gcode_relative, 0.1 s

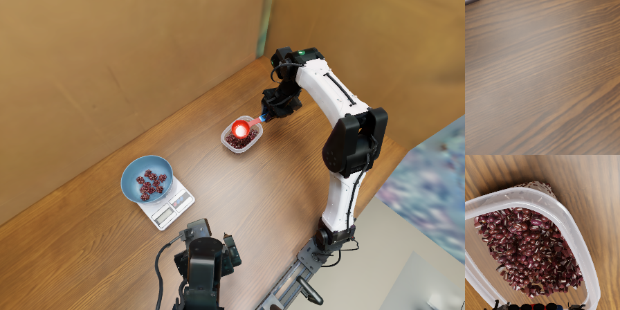R 408 -391 164, 22 19 -96, -94 29 -16, 19. L 225 24 175, 44 -38 -81, -43 -89 18, 88. Camera 152 25 766, 33 -33 -88, -68 -73 1

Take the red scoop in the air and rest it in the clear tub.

T1 G91 G1 X1.3 Y-3.7 Z0.3 A-0.1 B-0.1 C-0.7 S13.7
T2 G91 G1 X0.0 Y0.0 Z0.0 A0.0 B0.0 C0.0 S89.1
